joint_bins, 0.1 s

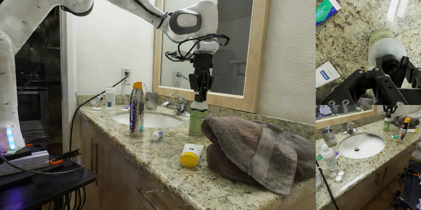R joints -20 35 -31 -86 18 116 44, 487 502 140, 0 -2 -100, 15 99 -2, 37. Camera 813 -222 220, -58 80 -14, 80 59 4

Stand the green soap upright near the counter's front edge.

127 128 129 128 128 127 128 0
